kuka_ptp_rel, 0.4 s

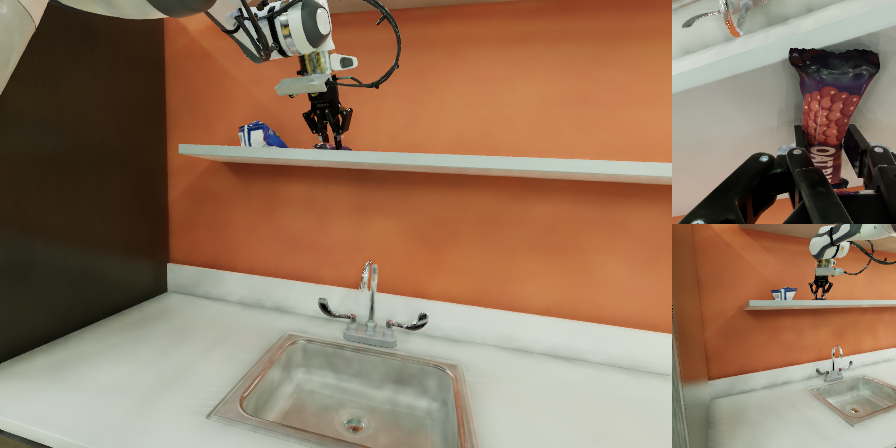R joints -19 23 19 -68 -14 113 14, 762 -88 529, 39 -11 -91, 28 96 0, 33. Camera -76 -352 454, 95 28 -15, 29 -96 5

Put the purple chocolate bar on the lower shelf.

PTP_REL {A1 0.06, A2 0.03, A3 0.05, A4 0.12, A5 -0.04, A6 -0.08, A7 0.08}
GRIP(60.3)
